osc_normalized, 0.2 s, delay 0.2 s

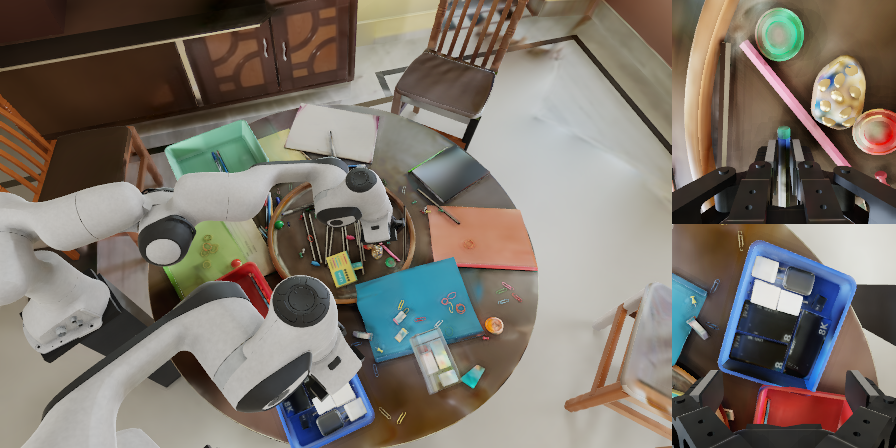R 332 -305 317, 0 0 -100, -100 -2 0, 85. L 764 -119 43, 27 -13 -95, -71 65 -29, 9. Camera 242 -466 1122, 35 38 -86, 74 -67 0

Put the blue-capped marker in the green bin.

[0.000, 0.000, 0.000, 0.000, 0.000, 0.000, -1.00, -0.001, -0.001, 0.000, 0.003, -0.002, -0.004, 1.00]
